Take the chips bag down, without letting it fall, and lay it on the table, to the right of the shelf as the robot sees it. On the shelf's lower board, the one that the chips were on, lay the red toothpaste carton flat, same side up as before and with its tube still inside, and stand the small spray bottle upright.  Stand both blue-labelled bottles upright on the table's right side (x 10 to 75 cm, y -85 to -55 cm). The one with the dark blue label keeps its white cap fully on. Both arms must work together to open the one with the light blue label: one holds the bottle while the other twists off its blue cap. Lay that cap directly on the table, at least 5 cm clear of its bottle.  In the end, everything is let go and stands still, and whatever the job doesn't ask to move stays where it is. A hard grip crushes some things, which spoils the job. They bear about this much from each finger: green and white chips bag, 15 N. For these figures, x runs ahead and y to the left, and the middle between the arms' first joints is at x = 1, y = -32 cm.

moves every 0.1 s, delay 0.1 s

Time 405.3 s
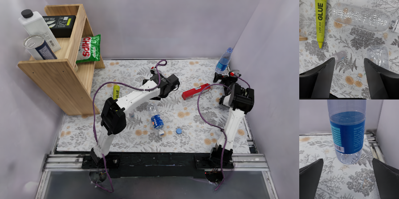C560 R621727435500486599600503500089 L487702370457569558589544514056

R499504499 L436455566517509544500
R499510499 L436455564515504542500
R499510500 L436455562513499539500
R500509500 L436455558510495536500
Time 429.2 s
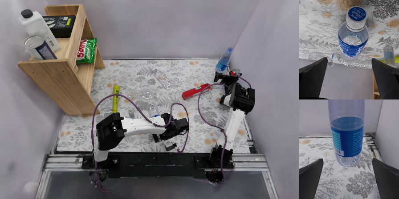C560 R621726435500486599600502500089 L511724333493593536407507464084

L494501498498503506500
L494500498498503506500
L494500498498503506500
L494500498498503506500
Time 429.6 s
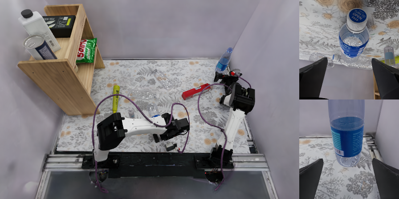C560 R621726435500486599600502500089 L511724333493593535407506465084

L495500499499502505500
L496501499499502503500
L498500499
L499500500
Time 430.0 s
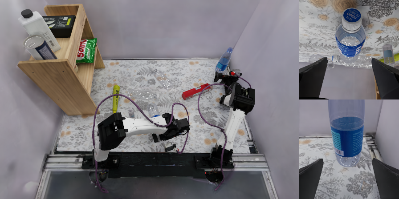C560 R621726435500486599600502500089 L510725332489593534406502467084

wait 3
L502504502
L504507504501499498500
L504517507501499497500
L503527509502499497500
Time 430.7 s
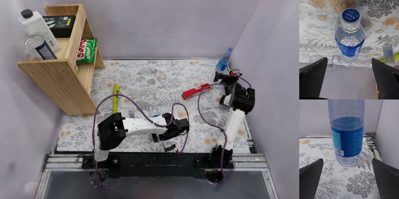C560 R621726435500486599600502500089 L510725332490593534405501467084

L499537511
L495542513501498500500
L494537513
L495531512501498500500
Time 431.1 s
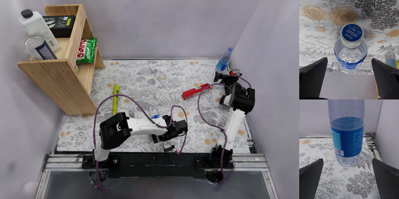C560 R621726435500486599600502500089 L510734334489593534406501467084

L495522509
L495516507501499501500
L494511505
L494508504
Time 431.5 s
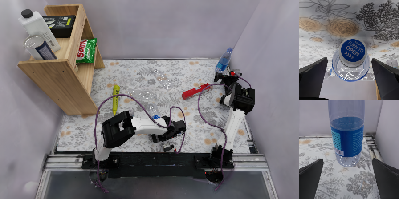C560 R621726435500486599600502500089 L509739336489593534406502467084

L494507504
L493507504
L493507504
L493507504
L494506503
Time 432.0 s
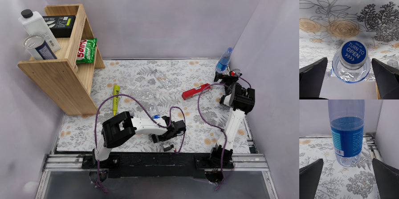C560 R621726435500486599600502500089 L509740336489593534406502466084

L496504502
L499501501
hold
hold
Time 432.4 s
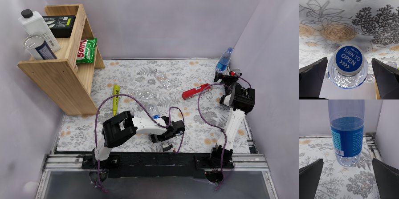C560 R621726435500486599600502500089 L508741336488593534406501466084

hold
hold
hold
L500499500500500500460
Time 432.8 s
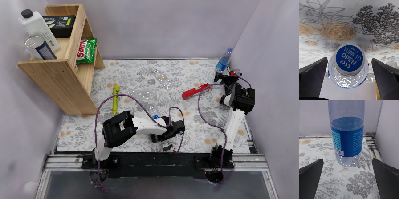C560 R621726435500486599600502500089 L508741337488593535406501466084

L500499500500500500460
L500500500500500500460
L500500500500500500460
L500500500500500500460
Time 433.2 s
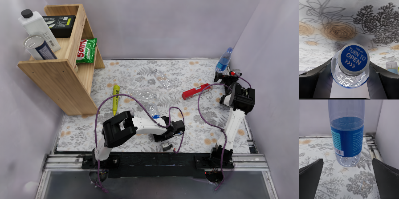C560 R621726435500486599600502500089 L508741337488593535406501466053

L500500500500500500460
L499496500
L497493500500500501490
L497480503502499500490
L496468506504498499490
L497448519512495492490
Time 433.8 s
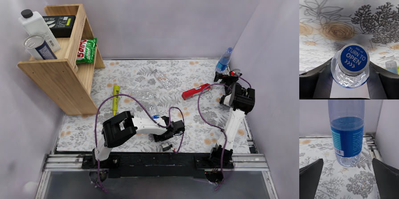C560 R621726435500486599600502500089 L507741337487593535406499466053

L500429531520492484490
L498416548530488475490
L492413557537484469490
L482420563540481468490
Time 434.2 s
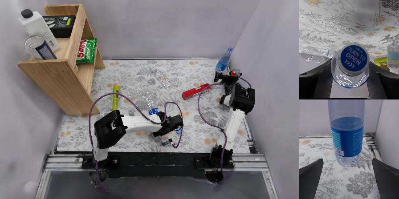C560 R621726435500486599600502500089 L505726344494587549409515462053

L475425565541480469490
L474425567540480469490
L473420568541481469490
L472415568541482470490
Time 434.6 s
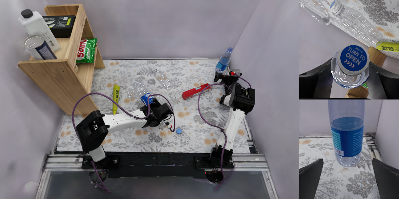C560 R621726435500486599600502500089 L496710362501567575424549457053

L471412567541482471490
L468412565541483473490
L465412562541483474490
L461414560541483476490
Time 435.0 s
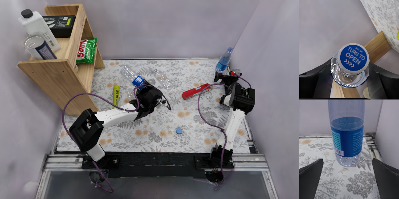C560 R621726435500486599600502500089 L485692383497539592445576466053

L460418559541484478490
L460421559543485477490
L459415559546487475490
L456413556550490472490
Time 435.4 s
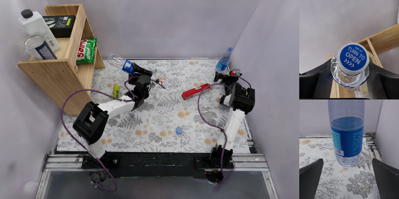C560 R621726435500486599600502500089 L471679402482511598462591483053

L454414553552492471490
L456422549552495471490
L459429547551497473490
L465437539546500476490
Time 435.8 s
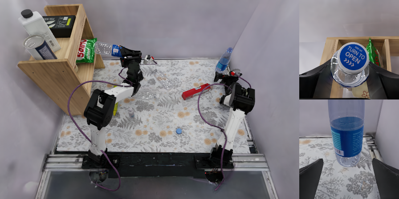C560 R621726435500486599600502500089 L455665422465480592482597515053

L469443534543501479490
L477450523536503483490
L484456516531504487490
L492465507523505491490
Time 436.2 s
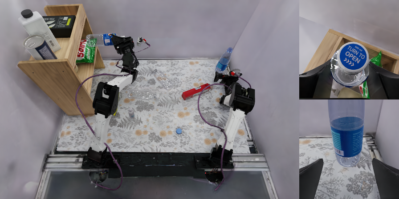C560 R621726435500486599600502500089 L444656436454460579496590544053

L497469502518505494490
L500472498514505496490
L502474496513505498490
L501476496512505498490
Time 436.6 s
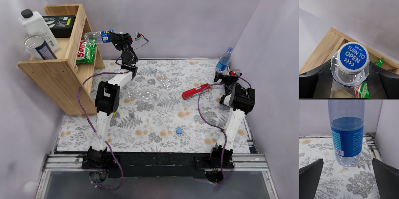C560 R621726435500486599600502500089 L442653438452455575500586551053

L502478496511505499490
L502479496510505499490
L502478496510505499490
L501479496510505499490
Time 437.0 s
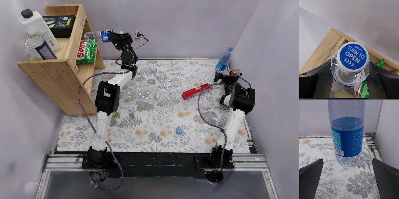C560 R621726435500486599600502500089 L442652438452454575501585553053

L501484496507504499490
L500491498504502499490
L501497499
hold
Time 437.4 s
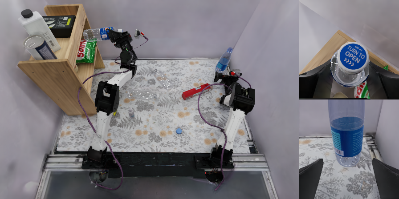C560 R621726435500486599600502500089 L442648437454449573504580560053

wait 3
L498499499500500500490
L497499499501500500490
L491499499502501499490
L487499499504501499490
L479500499505501499490
